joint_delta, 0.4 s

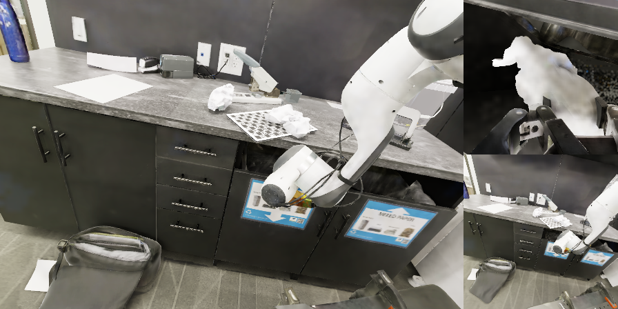R joints -14 55 17 -113 -140 103 141, 682 -116 -110, 73 -65 -21, 58 75 -32, 45. Camera 28 361 347, 81 -25 -53, -19 -97 17

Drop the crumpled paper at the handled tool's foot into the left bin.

R508557495590469500515461
